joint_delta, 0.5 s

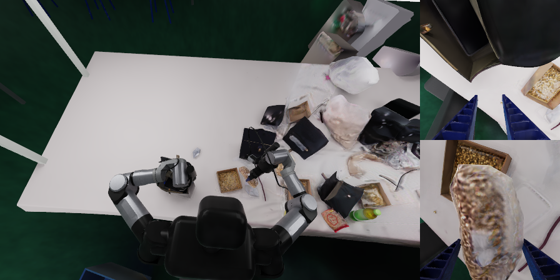R joints -55 -58 38 -76 -92 91 -104, 386 -235 139, -12 38 -92, 58 -72 -37, 81. L joints -67 64 -48 -129 84 95 -38, 295 142 217, 9 -3 -100, 74 -66 9, 36. Camera 18 12 1338, 46 2 -89, 7 -100 1

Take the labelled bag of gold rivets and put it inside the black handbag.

R516563463452416457713474 L586466557566461261810522
